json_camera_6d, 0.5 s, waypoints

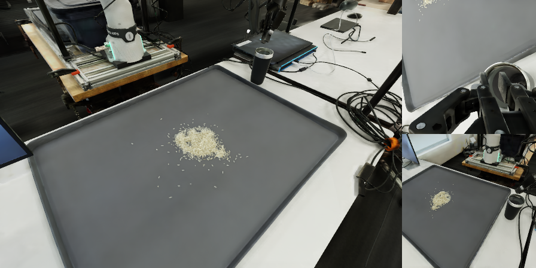R 250 -372 760, -28 95 13, -29 -21 93, 19. Camera 454, 3 -70 -72
{"arm": {"position": [0.250, -0.372, 0.760], "rotation": [-0.914, -0.228, -0.335, -0.290, -0.211, 0.934], "gripper": 0.019}}

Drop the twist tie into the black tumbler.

{"arm": {"position": [0.251, -0.372, 0.761], "rotation": [-0.912, -0.231, -0.339, -0.291, -0.219, 0.931], "gripper": 0.019}}
